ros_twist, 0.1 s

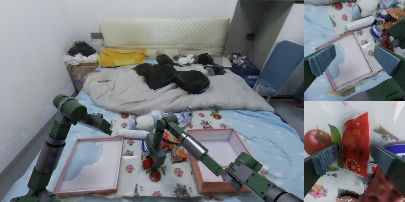R 591 -8 21, -7 16 -98, 93 36 0, 68. L 623 229 253, 39 -17 -90, -40 -92 0, 77. Base. Camera 136 -3 786, 80 -1 -59, -2 -100 0

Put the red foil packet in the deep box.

right_twist: {linear: {x: 0.001, y: 0.006, z: -0.013}, angular: {x: 0.00, y: 0.00, z: 0.00}}
right_gripper: {position: 0.066}
left_twist: {linear: {x: 0.000, y: 0.000, z: 0.000}, angular: {x: 0.00, y: 0.00, z: 0.00}}
left_gripper: {position: 0.076}
cmd_vel: {linear: {x: 0.000, y: 0.000}, angular: {z: 0.00}}
